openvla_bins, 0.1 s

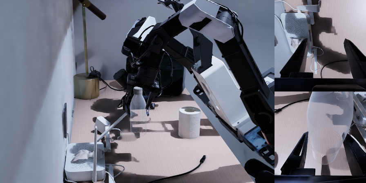R 3 79 1504, 8 52 -85, -100 4 -6, 57. L 0 32 1344, -30 85 44, 95 27 14, 61. Camera 632, 0 -95 -31

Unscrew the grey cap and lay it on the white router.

136 134 114 128 128 128 42 136 121 132 117 158 127 152
